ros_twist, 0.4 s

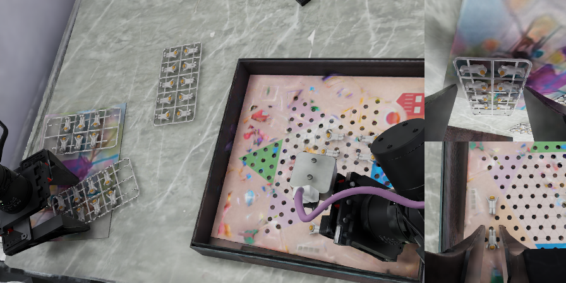R 191 -37 32, 5 84 -54, 100 -6 1, 19. L 194 397 21, 0 -1 -100, 84 54 -1, 87. Camera 2 -200 718, 36 44 -82, 21 -90 -39

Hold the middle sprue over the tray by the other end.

right_twist: {linear: {x: 0.002, y: 0.000, z: 0.009}, angular: {x: 0.02, y: -0.02, z: 0.00}}
right_gripper: {position: 0.019}
left_twist: {linear: {x: 0.002, y: 0.002, z: 0.009}, angular: {x: 0.02, y: -0.04, z: 0.00}}
left_gripper: {position: 0.088}
